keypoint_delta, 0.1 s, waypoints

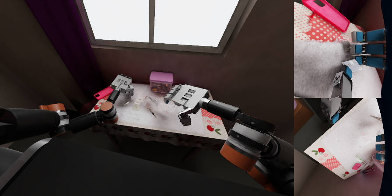R 193 443 311, 46 89 0, 6 -4 -100, 141, tips -102 -34 150, -164 -200 127, -134 -218 126, -105 -236 124. L -157 545 594, -25 96 16, -28 -22 94, 9, tips -98 75 129, -85 92 118, -58 104 114, -31 117 105. Base. Head 12 46. Camera 553, 0 72 69, 100 0 0

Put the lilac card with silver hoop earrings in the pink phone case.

R501500501501502503496500493t501500500m499499499r499499499 L500502500502501492497497510t500502498i504493493m508485480r506487479 B500500500 E500500
